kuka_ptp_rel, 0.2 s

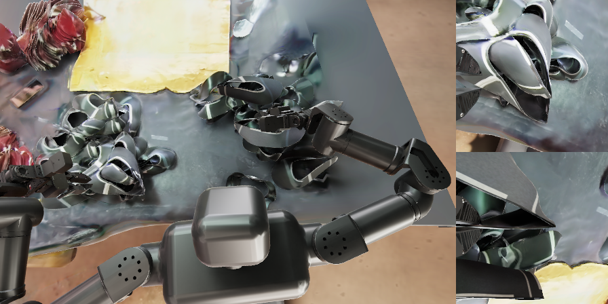R joints -95 -74 95 -131 -30 33 33, 467 -153 173, 43 51 -74, 86 2 51, 3. L joints -97 116 -81 -123 24 29 -89, 272 464 218, 13 -35 -93, -94 -34 0, 14. Camera 11 -1 1109, 34 -2 -94, -11 -99 -2

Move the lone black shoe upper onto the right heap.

R: PTP_REL {A1 1.61, A2 -2.93, A3 2.07, A4 5.66, A5 4.97, A6 -11.24, A7 3.48}
R: GRIP(0.0)
L: GRIP(15.0)
